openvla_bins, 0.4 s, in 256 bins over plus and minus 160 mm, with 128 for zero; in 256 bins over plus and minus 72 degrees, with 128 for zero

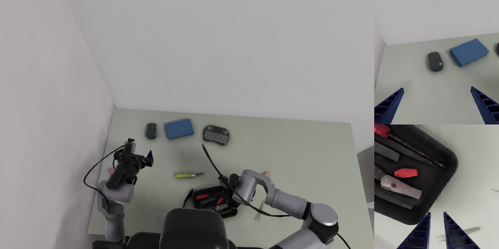R 234 352 1231, -1 40 92, 71 -64 28, 22. L -217 112 1191, 16 -50 85, 98 18 -8, 103. Camera 1336, 1 -40 -91

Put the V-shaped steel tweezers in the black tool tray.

185 144 125 127 157 195 57 128 128 128 128 128 128 255
